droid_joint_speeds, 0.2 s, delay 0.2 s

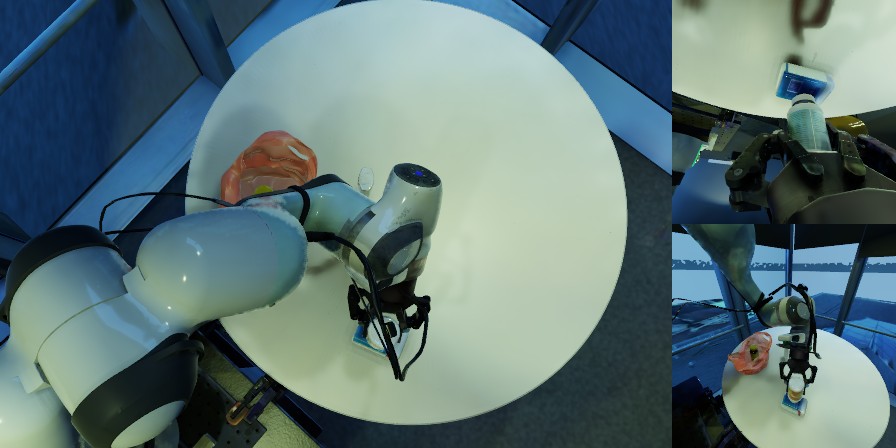R joints 5 28 -20 -117 -18 114 145, 431 -217 112, -52 -33 -79, 54 -84 1, 56. Camera 334 -189 1182, 18 15 -97, 65 -76 0

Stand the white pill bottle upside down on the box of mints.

[-0.01, 0.05, 0.01, 0.00, 0.01, 0.05, 0.01, 0.83]
